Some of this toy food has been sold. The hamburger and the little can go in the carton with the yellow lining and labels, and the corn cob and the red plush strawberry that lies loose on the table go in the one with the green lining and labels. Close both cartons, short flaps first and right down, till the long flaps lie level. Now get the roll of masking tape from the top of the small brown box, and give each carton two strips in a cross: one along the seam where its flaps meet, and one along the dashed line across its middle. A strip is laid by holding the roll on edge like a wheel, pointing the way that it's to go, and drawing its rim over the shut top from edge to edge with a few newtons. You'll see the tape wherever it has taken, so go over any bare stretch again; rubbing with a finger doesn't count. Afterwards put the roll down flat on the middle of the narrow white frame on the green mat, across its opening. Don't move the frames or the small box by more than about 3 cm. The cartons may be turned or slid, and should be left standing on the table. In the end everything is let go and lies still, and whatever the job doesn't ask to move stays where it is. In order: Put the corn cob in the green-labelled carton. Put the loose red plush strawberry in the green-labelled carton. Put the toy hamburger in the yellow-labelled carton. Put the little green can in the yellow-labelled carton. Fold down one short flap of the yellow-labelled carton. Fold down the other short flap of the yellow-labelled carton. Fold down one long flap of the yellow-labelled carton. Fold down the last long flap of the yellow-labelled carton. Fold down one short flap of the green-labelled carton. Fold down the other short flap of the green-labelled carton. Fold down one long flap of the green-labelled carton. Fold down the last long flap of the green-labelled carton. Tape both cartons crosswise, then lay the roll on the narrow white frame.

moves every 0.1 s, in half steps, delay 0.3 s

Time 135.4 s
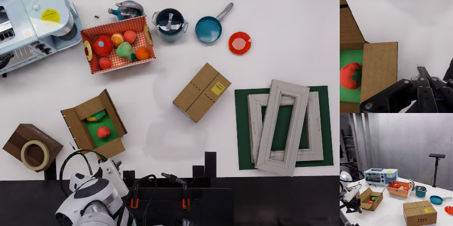C587 R455774218528589536545521413000e481613172

R481498536
R481492536
R483482533
R483474531
R483464531499498504500
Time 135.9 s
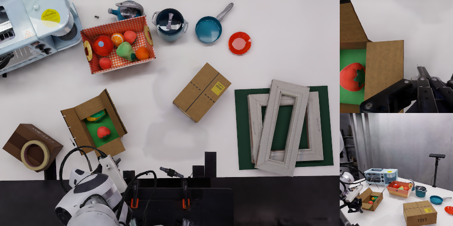C587 R454776221528589536544521413000e480614176

R480458531496496510500
R476456532488496519500
R471452538483494525500
R465450547476492532500
R462450554471490538500
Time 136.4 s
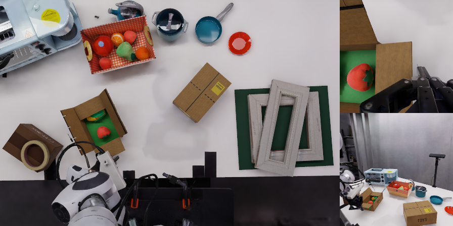C587 R453773223527591533543519412000e482613173

R462456563468492536500
R463464561465494530500
R454476569466494523500
R443482583468494520500
R439510591478494512500
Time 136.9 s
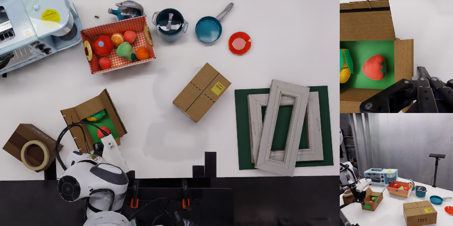C587 R449766229510598516543510410000e486611169

R439546588486496509500
R449562568489498506500
R465568547492498503500
R478562534
R483550525
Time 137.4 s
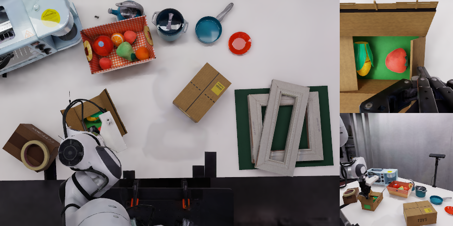C587 R442764242500600503545502411000e487613175

R481540521
R483532519
R483530519
R485480519
R485432519
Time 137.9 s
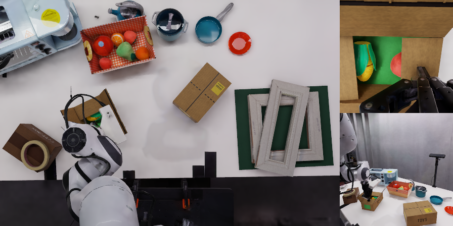C587 R441771244500600499546499411000e487618184

R487392518
R492364515
R499392510
R502430504
R503470500
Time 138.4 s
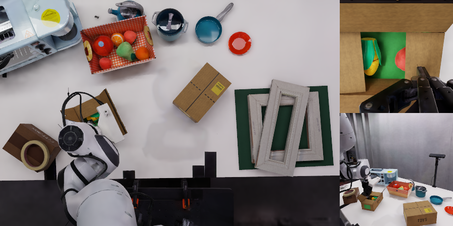C587 R439764245499600499545500411000e488616181

R503494497
R501504499
hold
R496500502
R493500502
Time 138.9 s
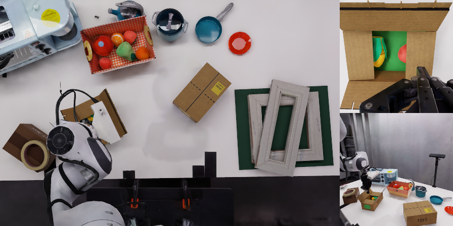C587 R439753246500600501545501411000e487611170

R493500502
R493500505
R496500504
R496500504
R496500504
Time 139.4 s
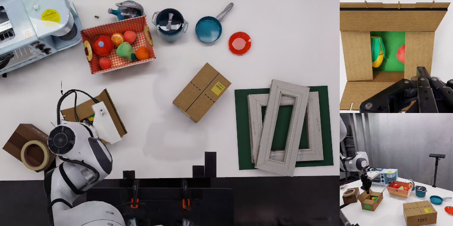C587 R439753245500600500545500411000e487611170

R496502504
R497502503
hold
hold
hold
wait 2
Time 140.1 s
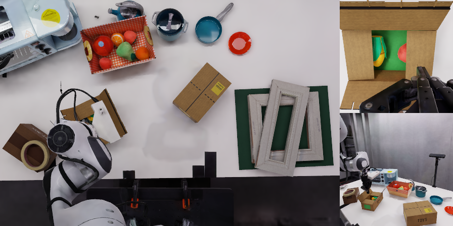C587 R439753246500600500545500411000e487611171

R526492516
R552486529
R574480543
R589478548
R593476549
R591476545
R588486542
R588496540
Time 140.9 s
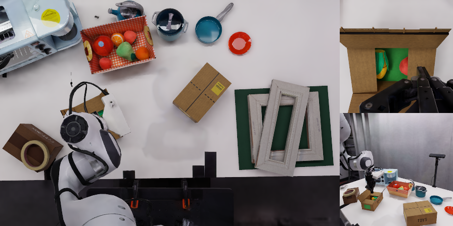C587 R450751253500600499545500410000e490611172

R585504537
R556536524
R528566514
R503592506
R492584506
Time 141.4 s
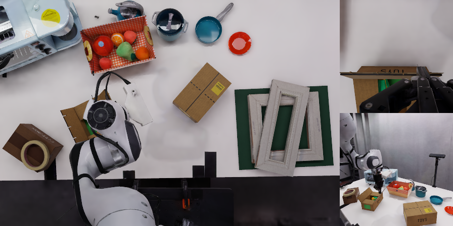C587 R465751260500600500544500410000e493612173

R467556495
R446524488
R425500478507504498500
R412488472507504498500
R410484465507502498500
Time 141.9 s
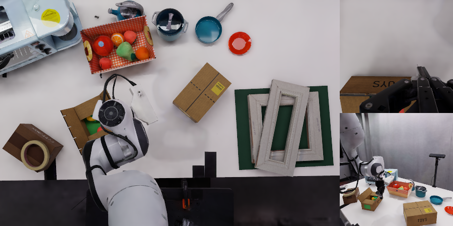C587 R466763259499600497546498411000e495616181

R420508463507502498500
R433530464506504497500
R447544469506504497500
R466546478506504500500
R484544488506504500500
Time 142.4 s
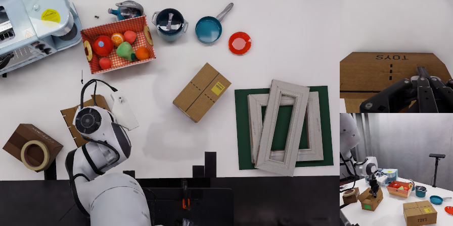C587 R450763254499600497546498411000e491616182

R497534497506502500500
R501528501506502500500
R500522503506502500500
R497518503507502501500
R483472495507502501500
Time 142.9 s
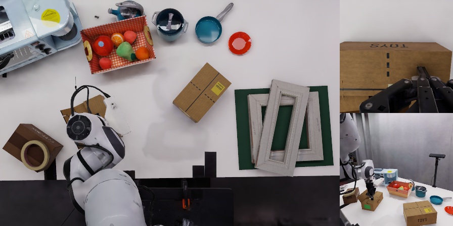C587 R445769250500600497545497411000e489619186

R467430489507502501500
R445418477506504500500
R435414465
R433422455
R449446461
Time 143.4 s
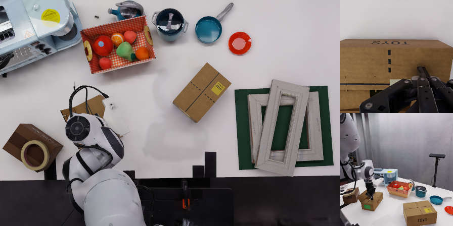C587 R442768250499600498545498411000e488618185

R448454459
R446458459
R436456455
R447462463
R440476462
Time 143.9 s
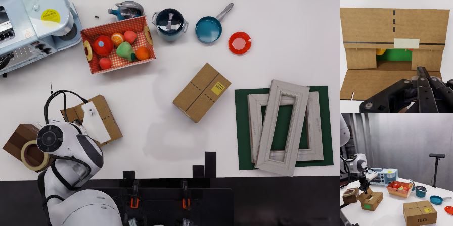C587 R429757244500600499546499411000e485614176

R436490461
R426502457
R439506466
R462536482
R489566498
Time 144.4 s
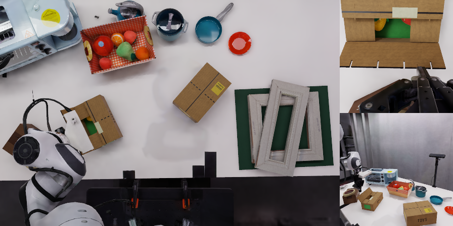C587 R417752237500600499546499411000e482613173

R502592507
R502584510
R521552522
R541516532
R562486545506502503500
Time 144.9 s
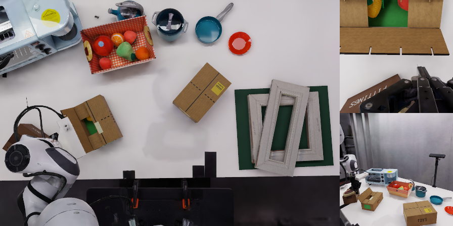C587 R412759233502600499545498411000e480615178

R578486551507498504500
R587494550506498503500
R587502538506498503500
R568520524506500503500
R547534510506500503500
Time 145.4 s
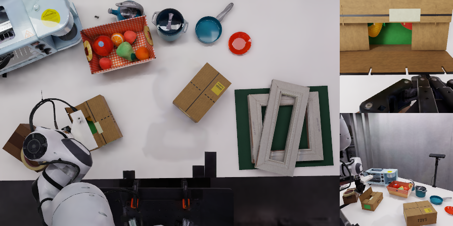C587 R423764241501600498544497410000e482618183

R527538500506498503500
R513538495504496501500
R504532493
R500528494
R497522497506500503500
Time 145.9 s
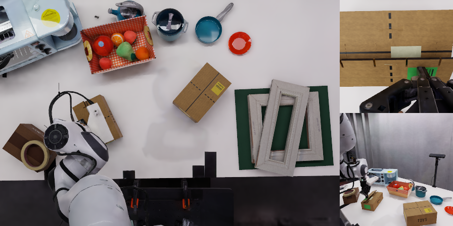C587 R432767245501600498543498410000e485619185

R496520499506500503500
R496472499506500503540
R496426499506502503540
R497408497506502503537
R506398497506500500527
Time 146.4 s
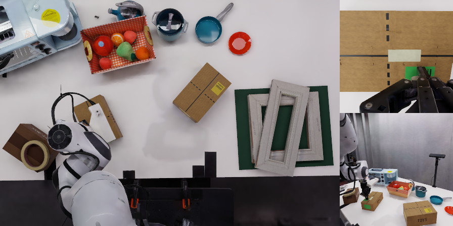C587 R432770244501600497545497411002e485620186

R514424494506498497518
R516454488504498496509
R518480484
R516496482
R515498484
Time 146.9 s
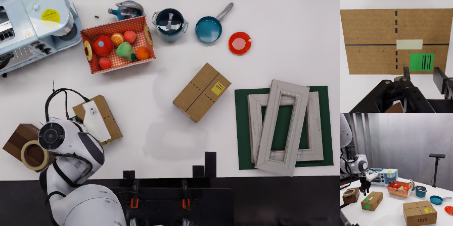C587 R430758246499600499544500410040e486615179

R513498485
R511494488
R507494493
R503494497
R499496501
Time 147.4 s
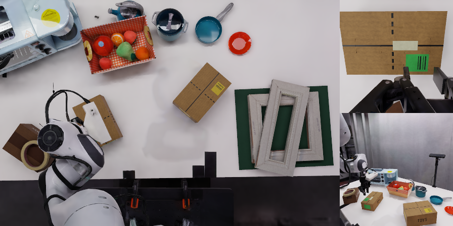C587 R431757244500600498544498410040e486614176

R497500503
R496502504
R497504503
R497504503
R497504503
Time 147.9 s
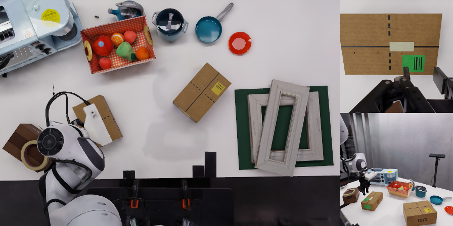C587 R432756244501600500545500410040e486613174

R496504502
R497504500
R497504500
R497504500
R497504500
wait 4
R499498504
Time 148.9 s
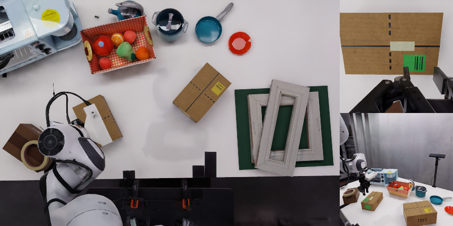C587 R432756244500600500544500410040e486613175

R499498504
R497498503e499500501
R492498500497502503500e497502503
R482500499495502506500e495504506
R470502494491504510500e492506509
R459504492488504513500e488508513
R448506488484504515500e482510516
R437506486483504519500e478514521
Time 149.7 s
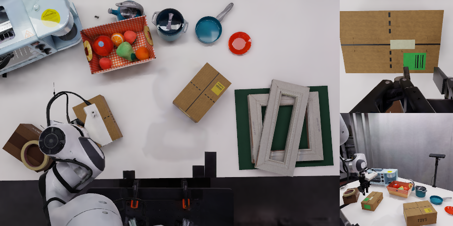C587 R430756243497600498543499410040e486613175

R428506484480506522500e474516522
R421506483477506525500e471516523
R416504483476506527500e467518524
R408504482477506528500e463520523
R403502482477506531500e460522520
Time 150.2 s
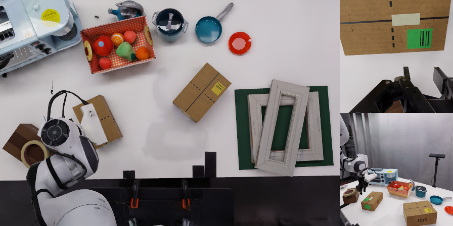C587 R419757241483598489539496408040e482615178

R399500484480506534500e458522519
R396496487483504533500e455522516
R396494489486506533500e455522514
R396490492488506535500e452522511
R399488495490506534500e454522509
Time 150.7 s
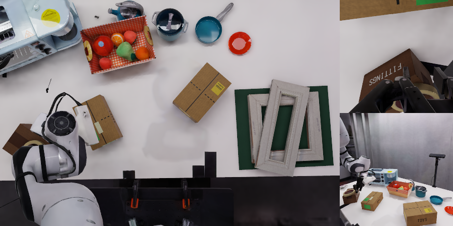C587 R403757238464591480534493406040e477618181

R404488499493506531500e455520505
R408486503497506530500e458520505
R415486504497504527500e460518502
R424486504498504526500e465516500
R437488505500502521500e467514500
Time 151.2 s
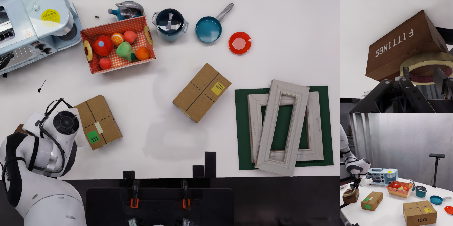C587 R384755237443580480529496404040e469621182

R449490502501502517500e474512498
R463490502499500513500e482508499
R474492498499498507500e489506501
R483492498497496506500
R487494496
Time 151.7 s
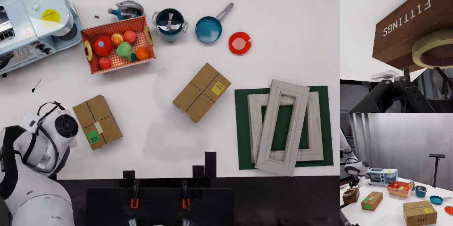C587 R374754238434573483525500403040e464623182

R490494496
R491494495
R491494495
R493496496
R494498497
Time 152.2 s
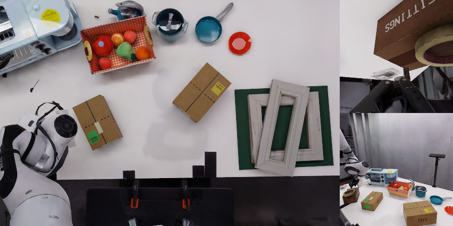C587 R373754238433572483525500403040e463624182

R496500499
hold
hold
hold
hold
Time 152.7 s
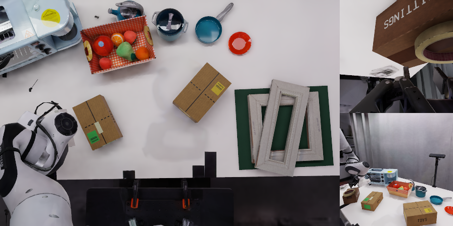C587 R372753238432571481526500404040e463624182

hold
R500524500
R501550499
R500560500
R501562501
R499548504
R498534509
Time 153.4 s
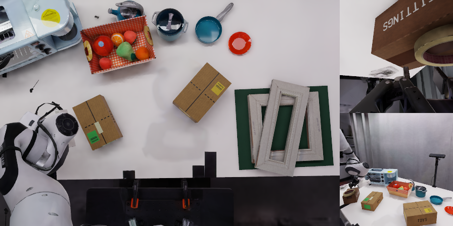C587 R372756238431570481526499404040e462625183

R498522509
R499518510
R500512508
R502508507
R502506507504504498460
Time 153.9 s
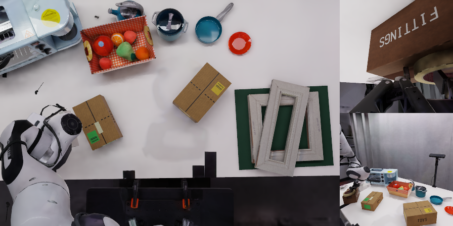C587 R372764237431570480527499404040e459630187

R503504506503504497460
R503506506503502497464
R504506501503502497474
R504506501503502497483
R504506501503502497486
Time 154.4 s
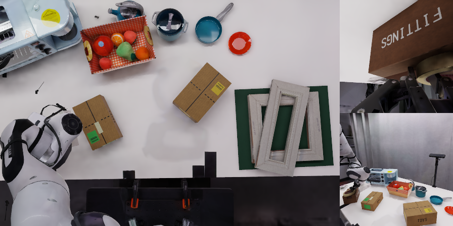C587 R371764238431570480527499404022e458630187

R504506501503502497487
R504506501503502497487
R504506501
R504506501
R504506501
R504506501
R504488501
R504470501
R504430501
R504392498
R524378500505500480490
R547380496507500463490
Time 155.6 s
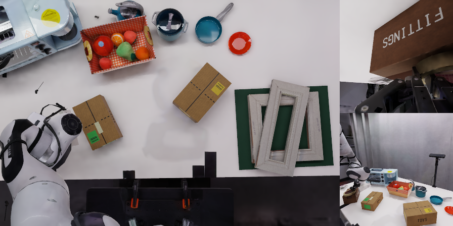C587 R371764238431570481526500404014e459629186

R556404492507502460490
R553426486507504463490
R543456482503506476490
R536480484501504484490
R529492486499504489490
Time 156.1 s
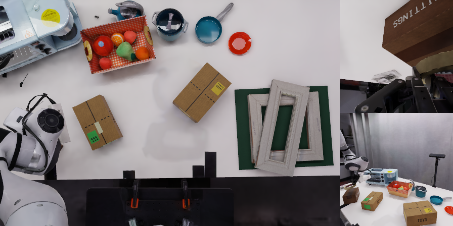C587 R373747242441579484528501404014e463622179

R526496489500504492490
R521494489498504493490
R518492489500504494490
R515490489
R511490491
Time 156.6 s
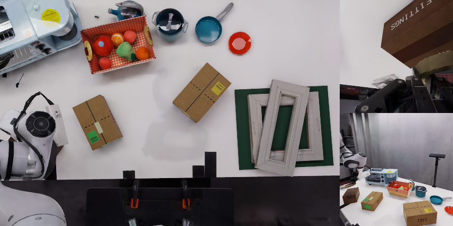C587 R376744241446583485527500404014e465619175

R507492493
R503496497
hold
R500504503
R497504503
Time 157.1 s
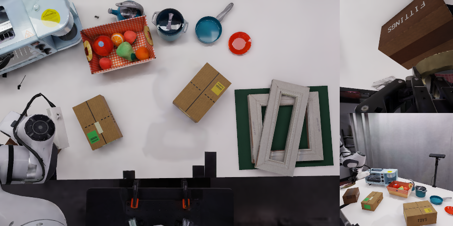C587 R378742240447584486526500403013e467617173

R497504503
R497504503
R497504503
R497504503
R497504503
R497504503
R497504503
R497504503
R497502503
R497500503
R494498503
R494498503
R494498503
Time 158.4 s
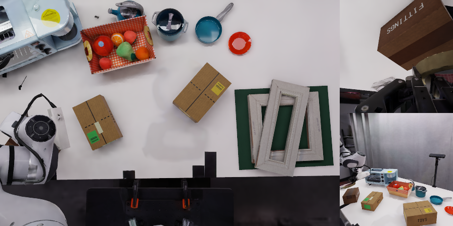C587 R379743240448584486525500403013e467617173

R496500502
hold
hold
hold
hold
hold
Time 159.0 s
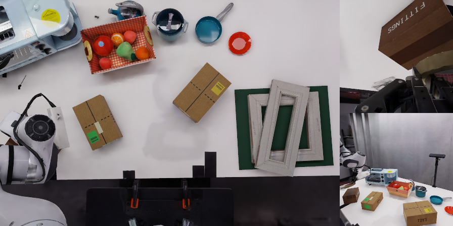C587 R378743240448584486525500403013e467617173

hold
R530502503501510496490
R560504508502522489490
R575506509502528486490
R596504504501534482490
R607498498499538480490
R603494494499536480490
R606492491499538480490
R609492490499540480490
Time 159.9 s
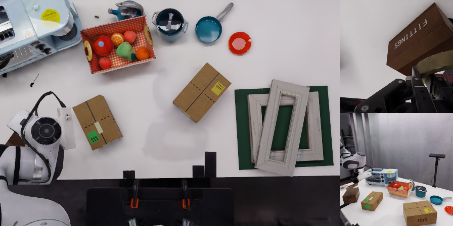C587 R386746244452587494514501401013e468617172

R601494489498538482490
R606494488496538483490
R607496489495540482490
R599496490496538483490
R600498491495542482490
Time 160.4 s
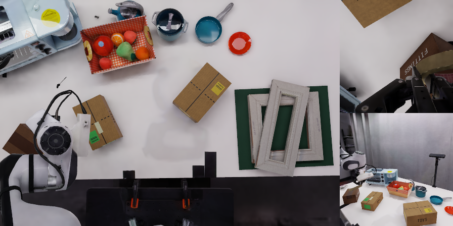C587 R403747247462593504493501400013e472613168

R600500494493548480490
R588502496489548474490
R573502496487548469490
R552504493481544467490
R537502495478542464490
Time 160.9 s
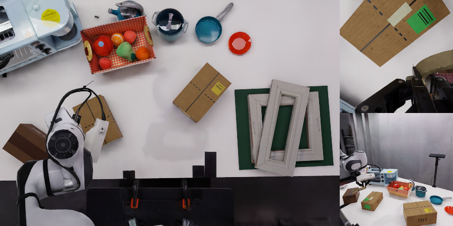C587 R420748250476597508470501405013e476612166

R529502504475542462490
R523508513474540460490
R521514519471540458490
R520518523471540458490
R514520526468538458490
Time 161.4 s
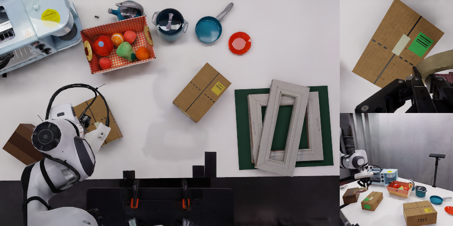C587 R428749249500600499446499416013e474613168

R513520528468538458490
R510518528467538459490
R506518527466538461490
R501516525463540464490
R501516525461540465490
